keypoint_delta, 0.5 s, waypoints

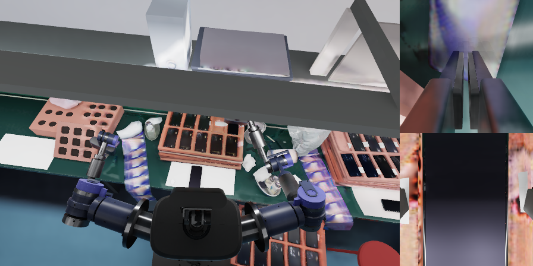R 278 1241 866, 7 92 39, 99 0 -16, 88. L -624 1337 670, -29 95 14, 89 32 -32, 3. Camera 1371, 2 85 53, 100 -3 0

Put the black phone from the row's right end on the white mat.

R499516500504499499495500500 L514518518439472535453465534
